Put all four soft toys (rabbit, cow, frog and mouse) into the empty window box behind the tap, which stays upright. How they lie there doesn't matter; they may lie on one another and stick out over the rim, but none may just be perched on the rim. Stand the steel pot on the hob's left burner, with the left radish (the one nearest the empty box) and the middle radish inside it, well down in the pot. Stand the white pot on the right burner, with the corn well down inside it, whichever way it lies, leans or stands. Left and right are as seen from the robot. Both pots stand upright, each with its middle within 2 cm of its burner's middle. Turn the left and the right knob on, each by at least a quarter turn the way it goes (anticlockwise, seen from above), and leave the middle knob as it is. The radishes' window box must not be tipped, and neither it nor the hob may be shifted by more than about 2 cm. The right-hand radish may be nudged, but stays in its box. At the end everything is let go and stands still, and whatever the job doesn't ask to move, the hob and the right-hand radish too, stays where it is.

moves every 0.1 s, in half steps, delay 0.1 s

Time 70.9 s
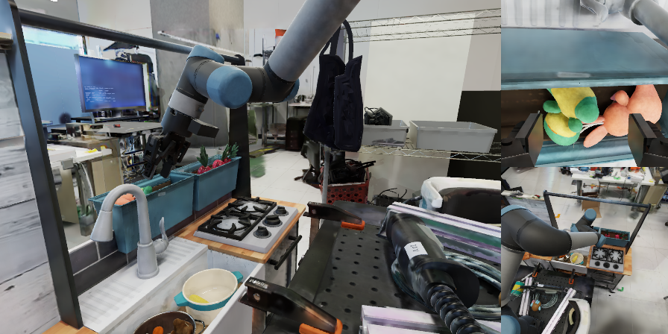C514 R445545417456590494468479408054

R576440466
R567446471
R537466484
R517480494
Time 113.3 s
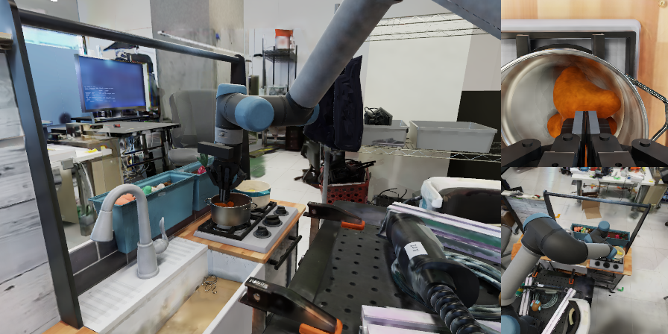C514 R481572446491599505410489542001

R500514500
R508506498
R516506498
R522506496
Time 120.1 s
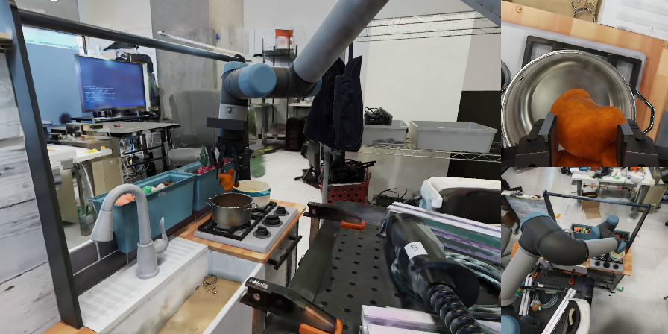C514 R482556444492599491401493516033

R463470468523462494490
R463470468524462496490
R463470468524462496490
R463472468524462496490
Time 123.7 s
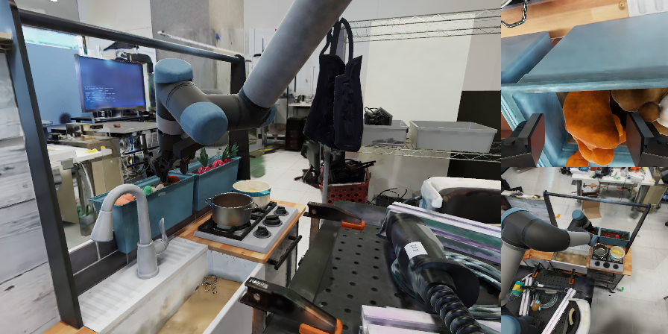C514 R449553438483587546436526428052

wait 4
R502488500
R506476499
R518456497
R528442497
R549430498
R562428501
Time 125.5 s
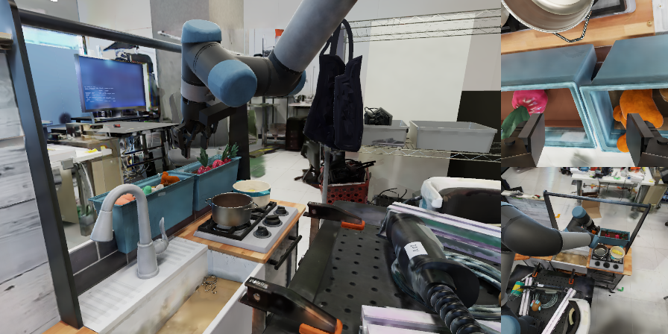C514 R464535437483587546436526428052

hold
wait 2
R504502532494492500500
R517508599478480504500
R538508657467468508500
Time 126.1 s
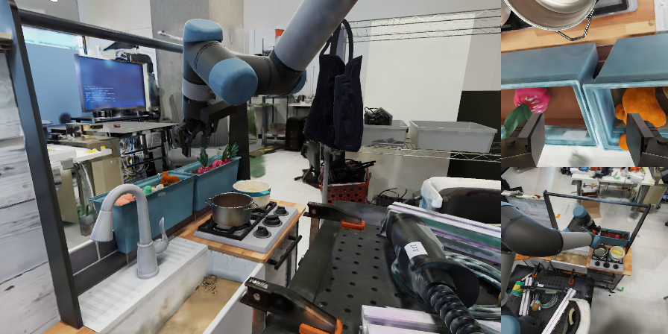C514 R464535441482588544438524425052

R543506646470472512500
R530504577485484508500
R509508520495496503500
R501510498
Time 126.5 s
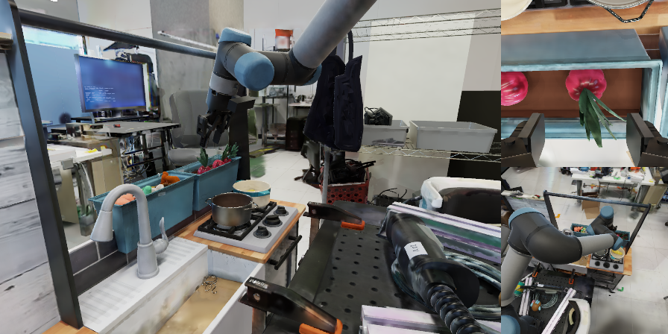C514 R470534462472592527449509415052

R500508498
R500508500
R500506500
R500506500
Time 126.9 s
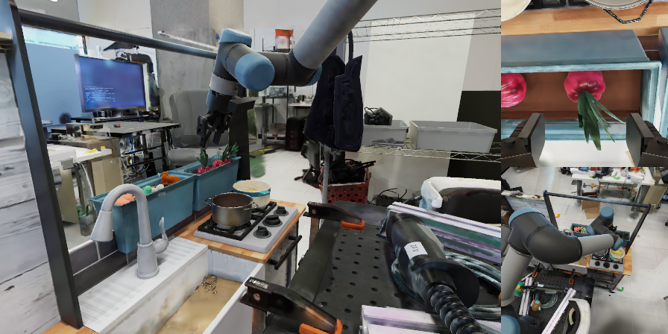C514 R470535462472592527449509415052

R500504500
hold
hold
hold
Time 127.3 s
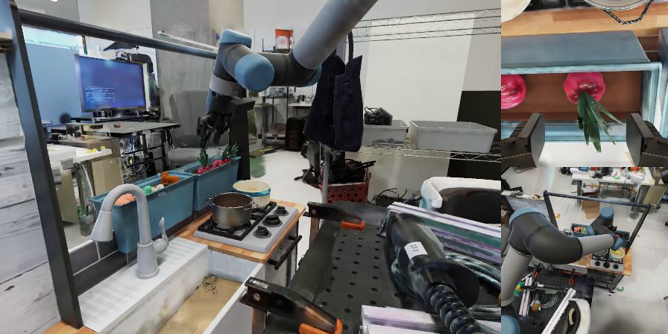C514 R470535462472592527449509415052

R499510502
R495520503501498498500
R493528506
R492528508
R492526508502498500500
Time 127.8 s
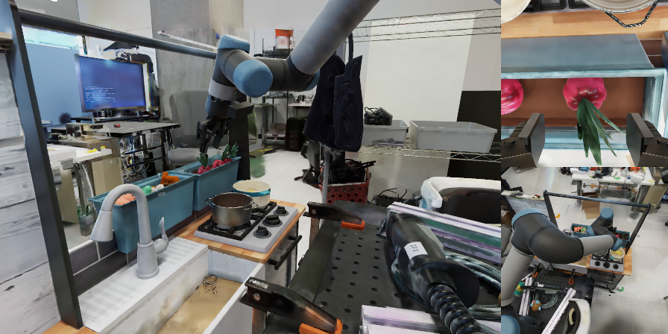C514 R469539462472592527449510414052

R491526506
R491526506
R489528507502496500500
R489526507
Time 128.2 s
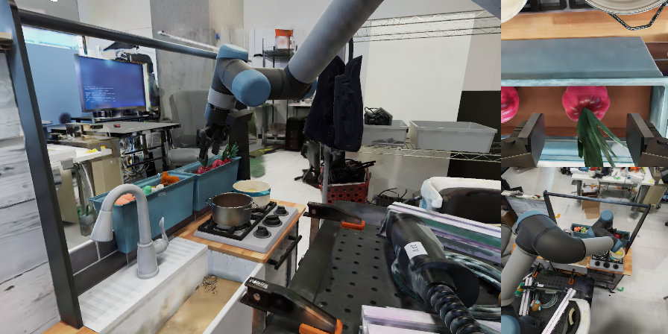C514 R469544464472592527450510414052

R489526507
R489526507
R489526507502498500500
R489526505
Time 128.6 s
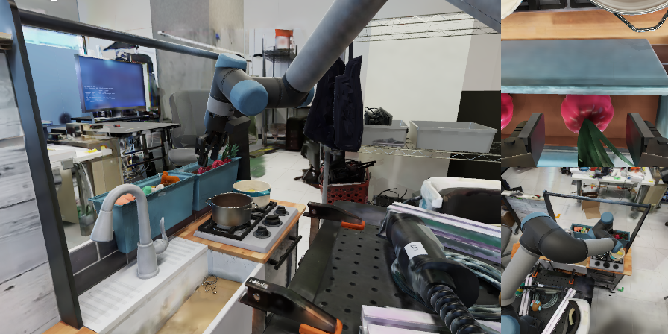C514 R467549465472592527451511413052

R489526505
R489526507
R489526507
R489526507
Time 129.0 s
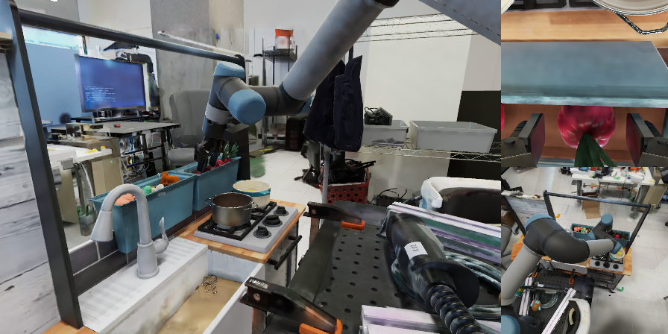C514 R466554467472592527452511413052

R487526507
R491516504
R494506501
R498498499500498500460
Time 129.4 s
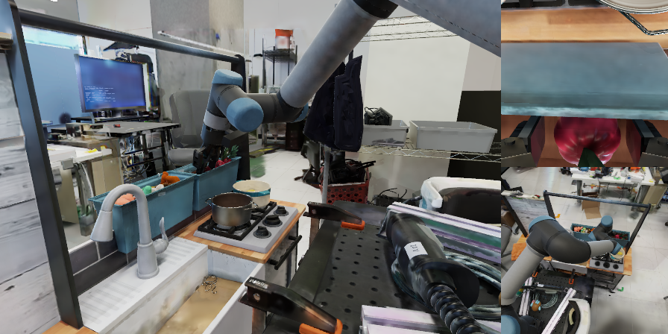C514 R465558468472592527452511413052

R498498499500498500460
R498498499500498500460
R498498500502500500462
R498498500500500500461
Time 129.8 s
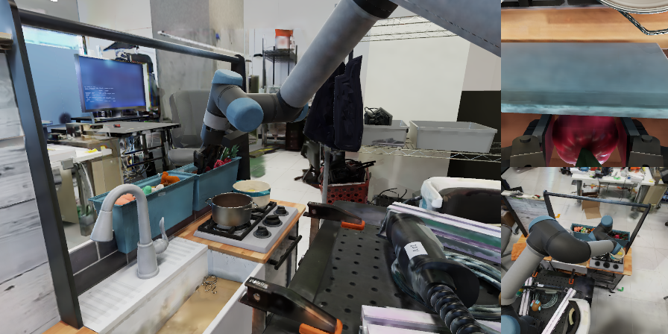C514 R465558468472592527452511413038

R500498498500500500461
R500500498
hold
hold
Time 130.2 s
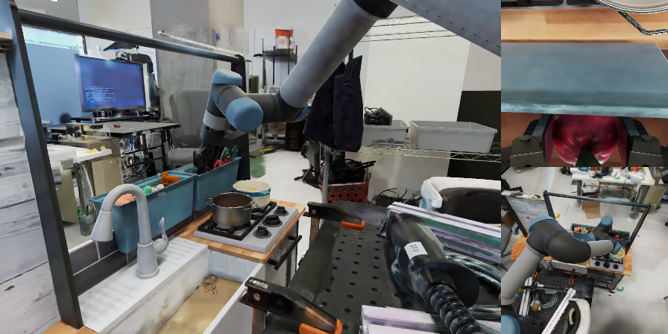C514 R464558467472592527452511413038

hold
R498486500
R497474503
R499448502
R500432500
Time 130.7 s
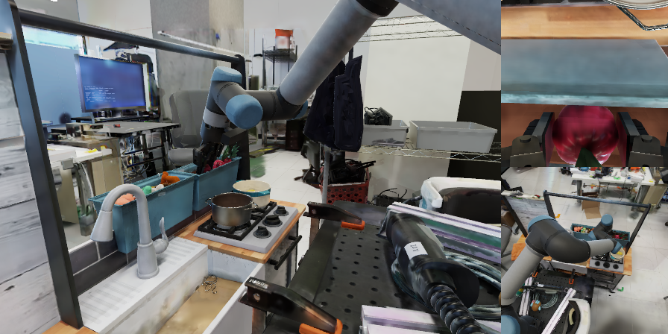C514 R464555468472592527452511413038

R526422487
R549426475
R564438467
R559448471
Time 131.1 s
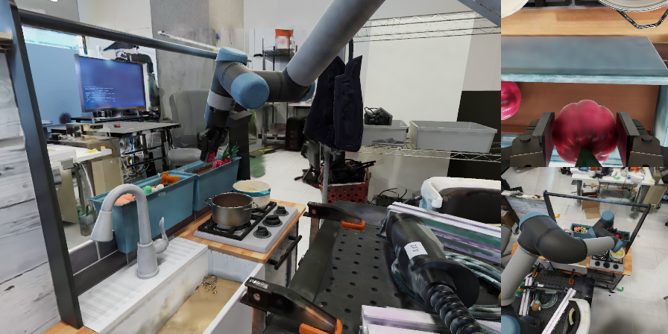C514 R469543465472592527452511413038

R537470482
R517484494
R500494502
R500496502
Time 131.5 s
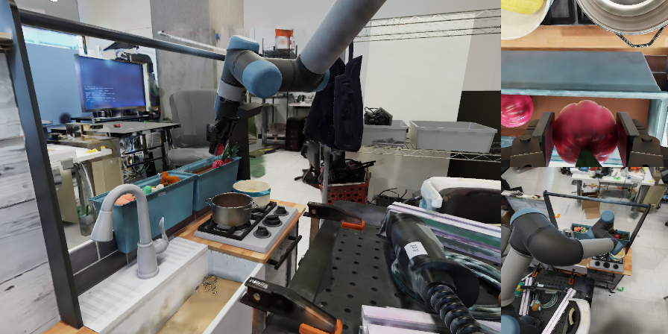C514 R475538462472592527452511413038

R500496502
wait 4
R517566477488506495490
R551686425466516482490
R567734398459520475490
R546656428473512482490
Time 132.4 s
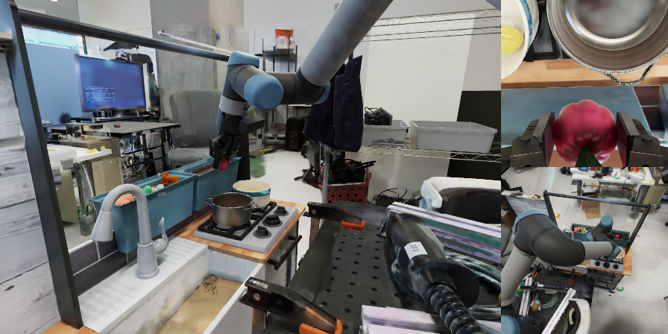C514 R482563452482597514446503416038

R514552474490504494490
R501508496
R501508496
R501508498
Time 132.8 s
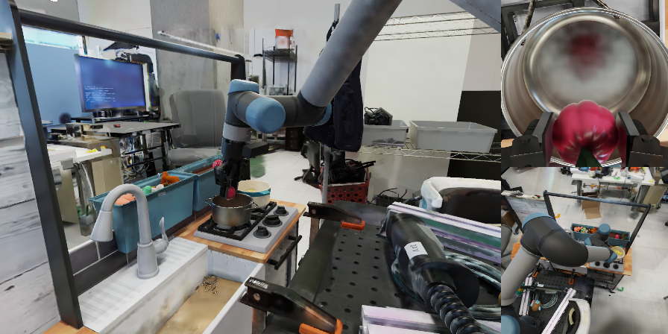C514 R484568449484598511445501416038

R500508498
R500506498
hold
hold
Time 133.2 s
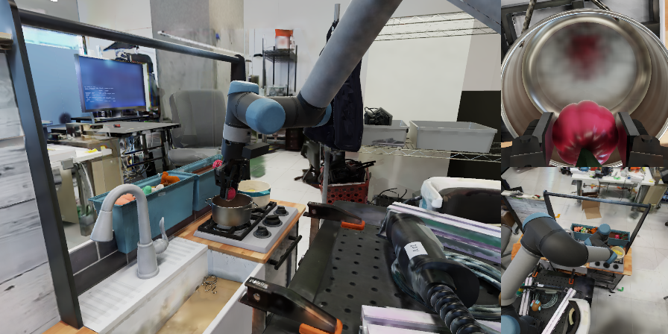C514 R484569449484598511445500417038

R500512498
R498520500
R498528500
R497528503
R496530501
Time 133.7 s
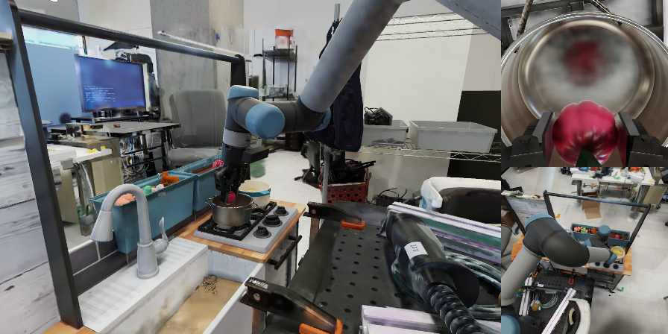C514 R484572449485598510445500417038

R495528503
R496526501
R497524503
R496516501502500500514
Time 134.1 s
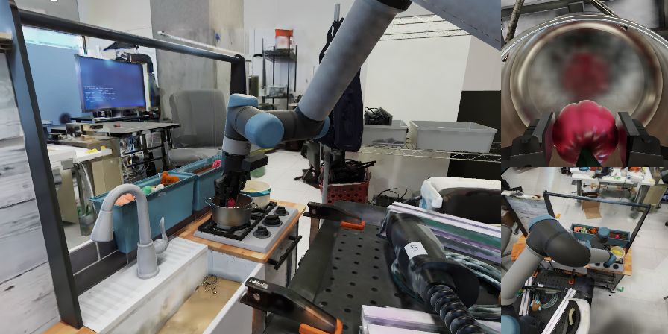C514 R484577449485598510445500417038

R496508501502500500509
R498500500500498502509
R500500500500498502506
hold
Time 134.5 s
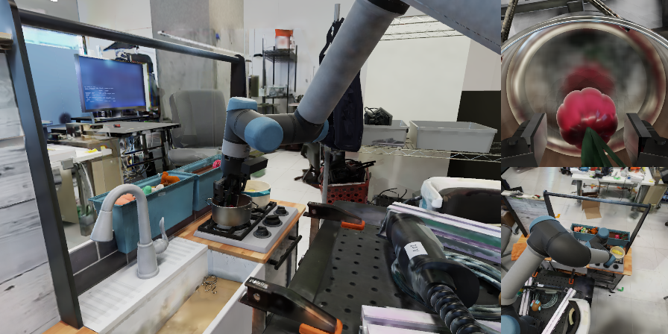C514 R483579449484598511445500416048

hold
hold
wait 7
R500482502
R500462502
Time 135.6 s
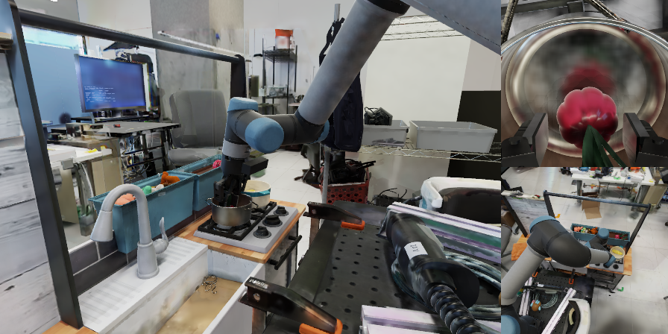C514 R483579449484598511446501416048

R501426504
R501402506
R503378514
R507370521
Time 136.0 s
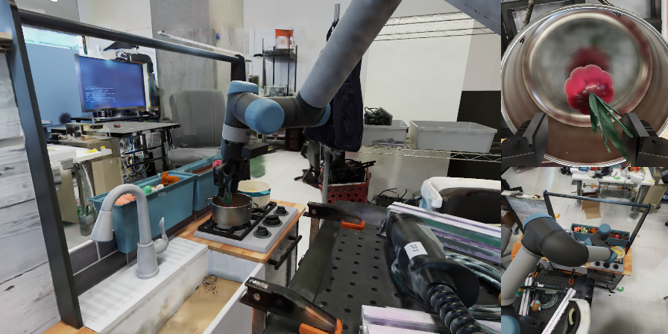C514 R483566449484598511446500416048

R509362529
R510362531
R507374529
R506388525
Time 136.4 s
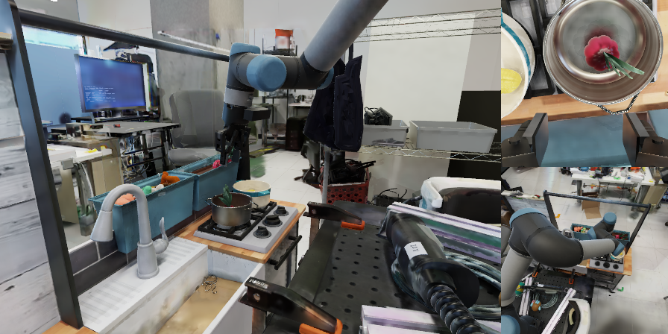C514 R485543454484598510446500416048

R502432516
R500466508
R499492504
R499494504
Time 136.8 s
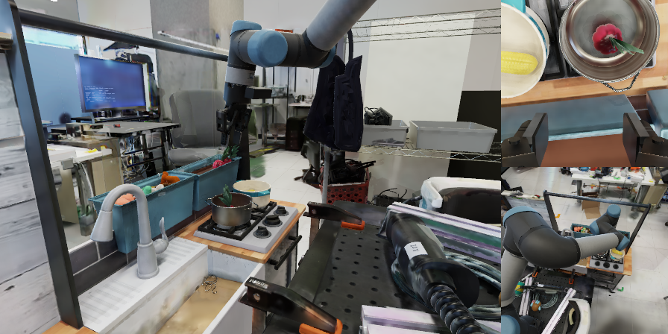C514 R486533456484598511446500416048

R499494504
R500496502
hold
hold
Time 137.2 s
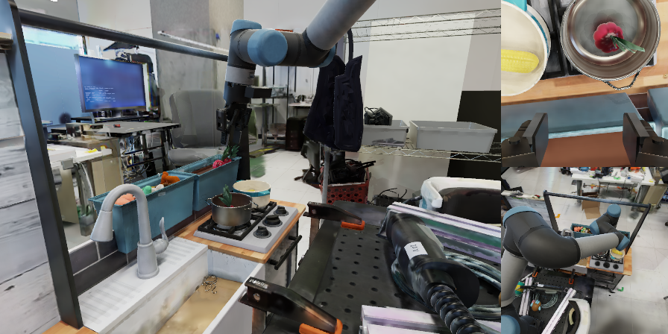C514 R486532456484598511446501416048

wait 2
R499500504502498500500
R496500516506488499500
R489504532514476497500
R485508547519462495500
R481514556525454492500
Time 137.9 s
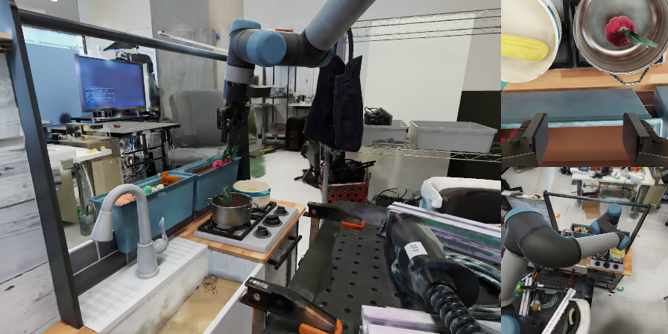C514 R485532460484598515454506411048

R479514563526448489500
R477516564530446486500
R477514564530446486500
R479516557528450487500
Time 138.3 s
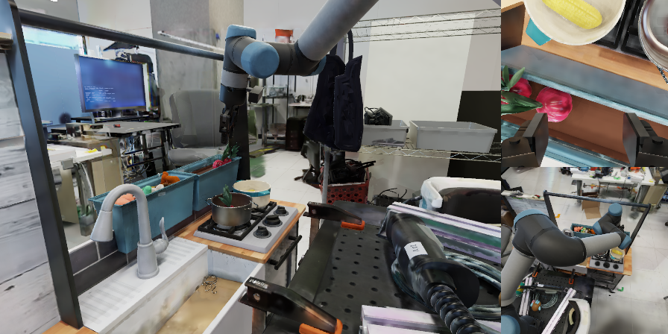C514 R481533473483594528489527404048

R481514548523456486500
R486514535517466487500
R491512521510478491500
R494512508503492497500
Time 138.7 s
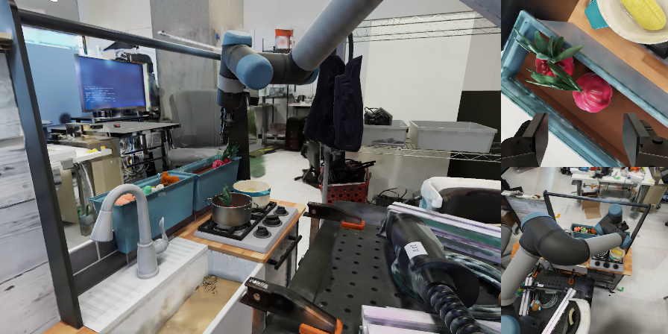C514 R479533480483592535512538408048

R496510501
R498510499
R500510498
R500510498
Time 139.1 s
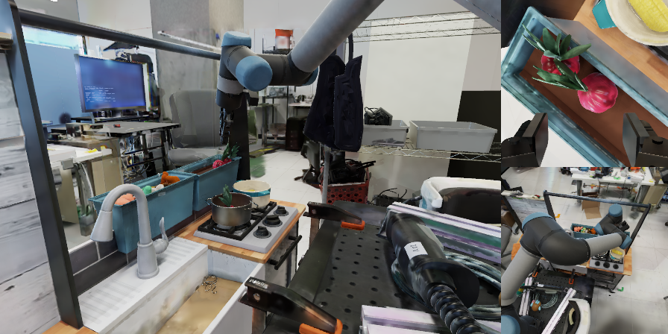C514 R478534481483592536514538409048

R500506498
R500506498
R500504498
hold
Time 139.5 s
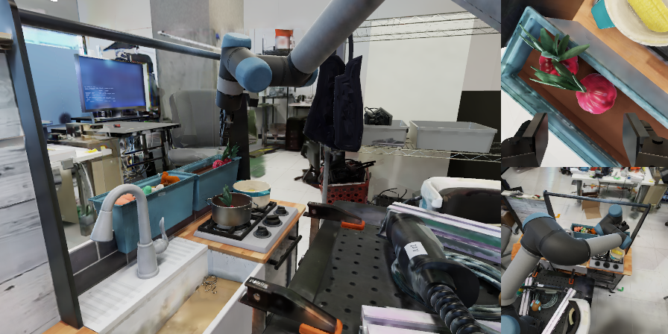C514 R478534481483592536514538409048

hold
hold
R501504504502484493500
R502506510503472489500
R502504510503474489500
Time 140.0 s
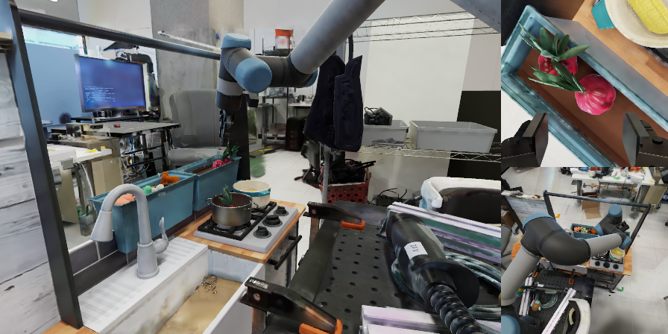C514 R478535481483592536523539411048

R502502510502478491500
R502502510502476491500
R503504512503474489500
R505504511504476491500
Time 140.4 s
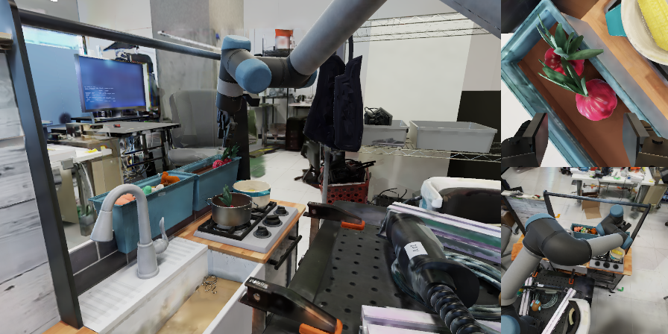C514 R478536483483592534538538416048

R505504511502478491500
R504502509502478491500
R502500510502482493500
R504500509502484493500
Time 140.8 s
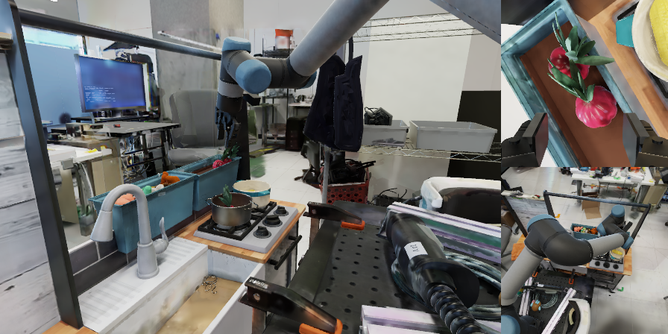C514 R479537484484593533550537422048

R502500510503486495500
R504502509502486493500
R504502507501486496500
R504502507500486494500
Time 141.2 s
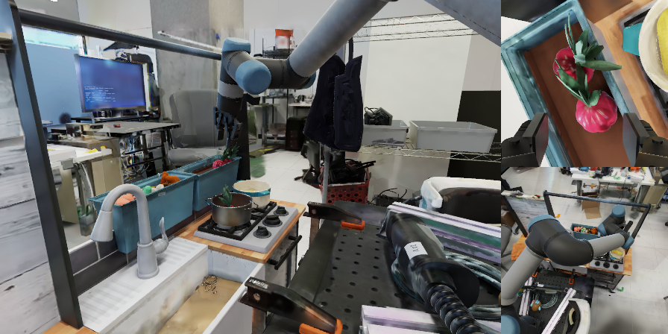C514 R479537485484593533558536427048

R504500507501488496500
R504500509503488495500
R504500507501488496500
R502500508500486494500
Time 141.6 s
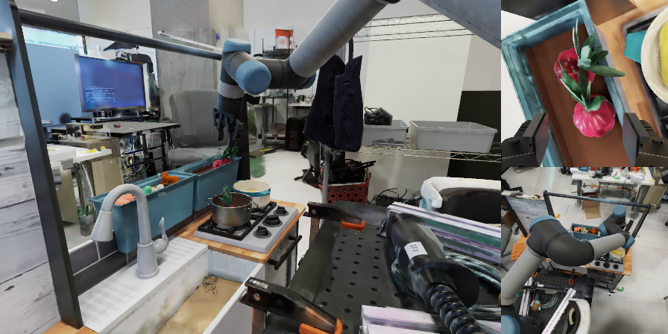C514 R479537485484593533565535433048

R502500508500486494500
R502502510503486495500
R504502507503488495500
R504500507501494498500
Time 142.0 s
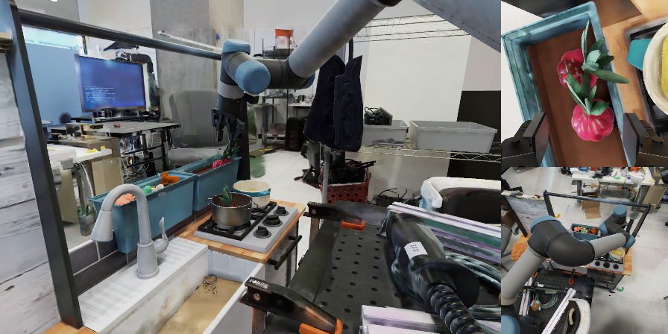C514 R479538486485593532572533439048

R503498503
R501498504
hold
R503498503
hold
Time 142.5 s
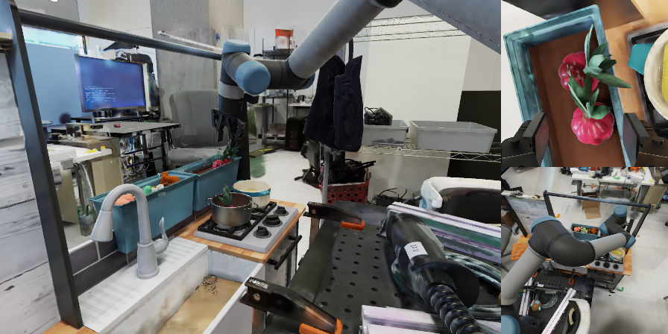C514 R479538487485594532573532440048

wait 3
R497510503
R496520507
R494528510
R492530510
R492532510
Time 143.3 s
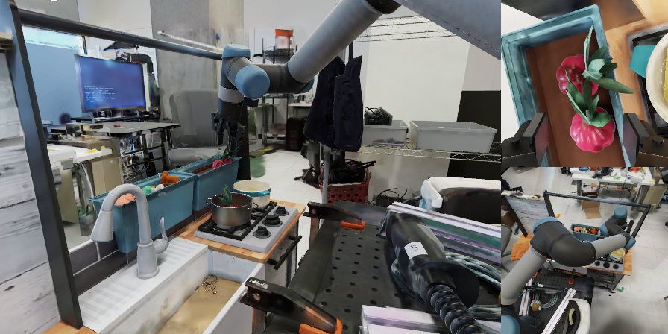C514 R479542488485594532573532440048

R492532510
R492530510
R492528510
R493518506
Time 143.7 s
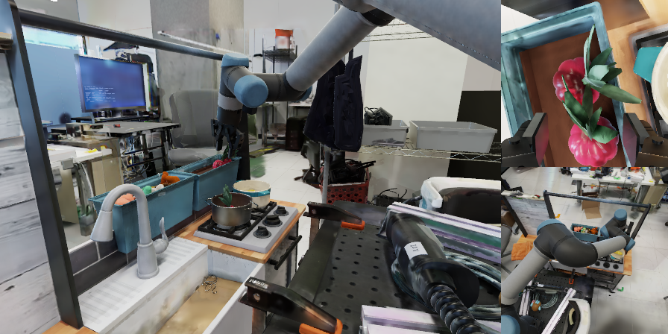C514 R478547490485594532573532440048

R494510501
R496502499500500500460
R496502501500500500460
R498500499500500500460
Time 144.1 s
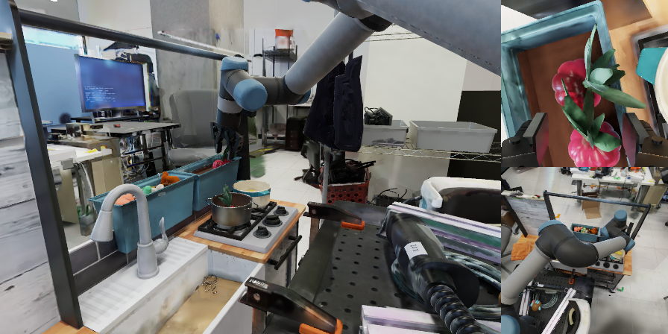C514 R478548491485594532573532440039

R498502499500500500469
R498502499500500500484
R498498500500500500492
R500500500500500500492
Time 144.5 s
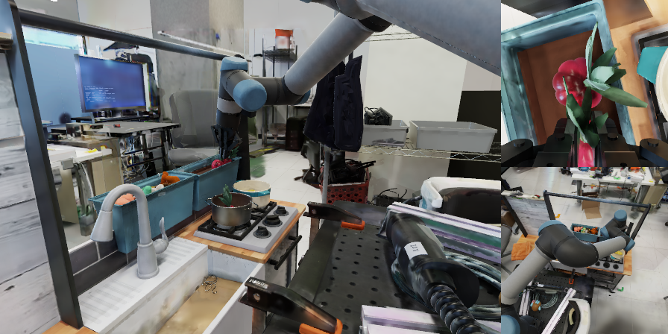C514 R478549491485594532573532440008

R500500500500500500492
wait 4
R496486491503498503492
R491470482503498505492
R493450465506498509492
R495438456507500511492
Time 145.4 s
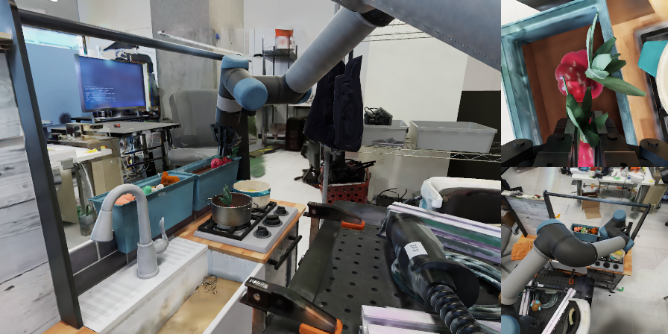C514 R477545488482593533573535441008

R503446456504500509492
R508460465503500505492
R511478477
R510484483
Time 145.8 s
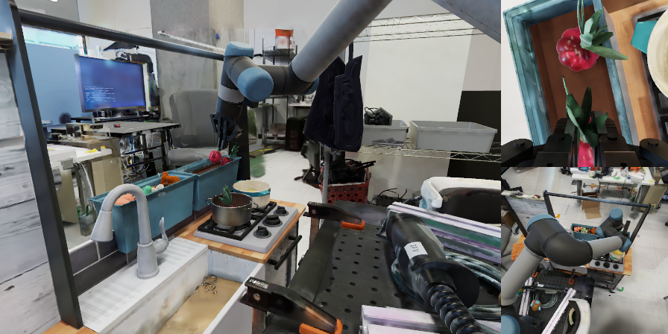C514 R478539481479591535571539442008

R509486487
R510486489
R508486490
R508488492
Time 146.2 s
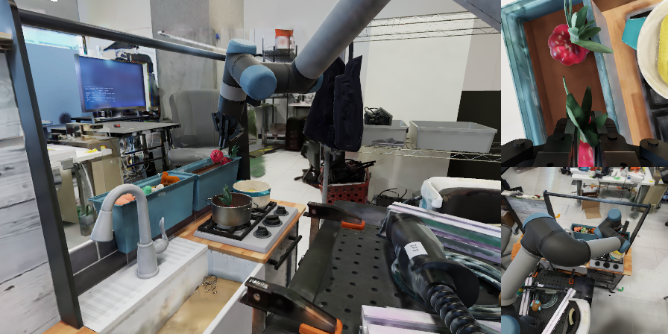C514 R479538478479591535572539442008

R506488492
R507488494
R507488494
R507490494
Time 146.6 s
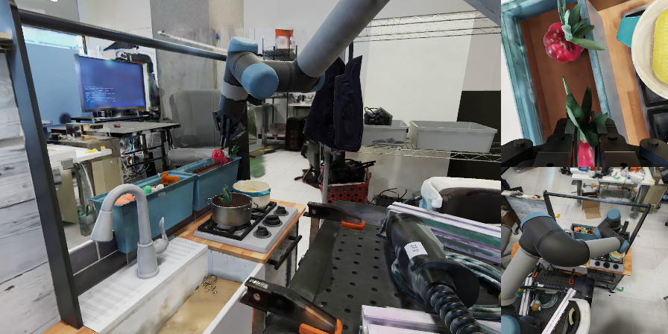C514 R480537477479591535572539442008

R505490497
R504490499
R506490499
R505490497
